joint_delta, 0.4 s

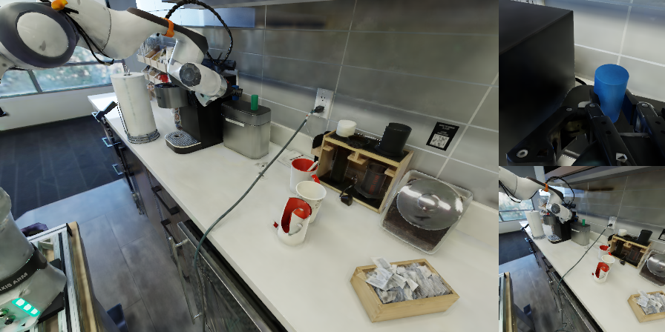R joints 32 30 -15 -86 112 166 69, 822 251 268, 81 46 -37, 49 -87 -1, 29. Camera 246 -573 521, 53 65 -54, 78 -62 1

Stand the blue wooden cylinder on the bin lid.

R499509499512517500489471
